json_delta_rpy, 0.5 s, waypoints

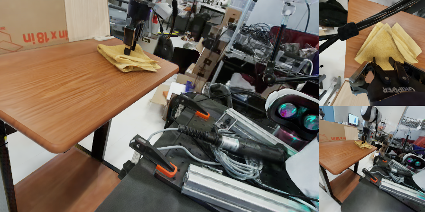R 611 -179 30, 2 0 -100, -34 94 -1, 53. Camera 222 436 279, 28 -81 -52, -84 -47 28

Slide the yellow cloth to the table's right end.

{"arm": {"position": {"x": 13.6, "y": -12.0, "z": 5.1}, "rotation": {"roll": 0.1, "pitch": 1.1, "yaw": 0.3}}}
